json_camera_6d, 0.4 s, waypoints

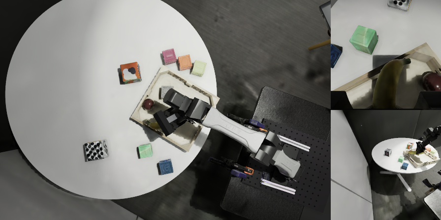R 22 45 980, -54 40 75, -52 -85 8, 29. Camera 1073, -1 -5 -100
{"arm": {"position": [0.022, 0.045, 0.980], "rotation": [-0.665, 0.346, -0.662, -0.520, -0.851, 0.078], "gripper": 0.029}}

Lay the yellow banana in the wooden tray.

{"arm": {"position": [0.051, 0.011, 1.019], "rotation": [-0.598, 0.390, -0.700, -0.570, -0.821, 0.030], "gripper": 0.000}}
